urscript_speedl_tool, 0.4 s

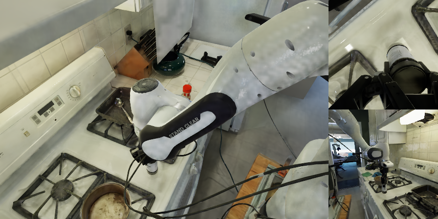R -47 674 416, 0 100 -1, -89 0 -46, 45. Camera 777, 0 71 71, 100 0 0

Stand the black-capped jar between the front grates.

speedl(in_tool([0.001, 0.003, 0.034, 0.00, -0.01, 0.01]), a=5)
rq_move(240)
